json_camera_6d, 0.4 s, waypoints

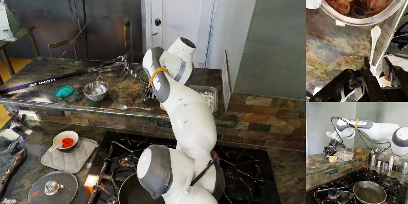R -38 -13 1073, -48 58 65, -6 72 -69, 26. Camera 882, 0 -79 -61
{"arm": {"position": [-0.038, -0.013, 1.073], "rotation": [0.874, 0.370, 0.316, -0.057, 0.722, -0.689], "gripper": 0.026}}

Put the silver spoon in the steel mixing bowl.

{"arm": {"position": [-0.049, 0.024, 1.108], "rotation": [0.873, 0.373, 0.314, -0.062, 0.724, -0.687], "gripper": 0.026}}
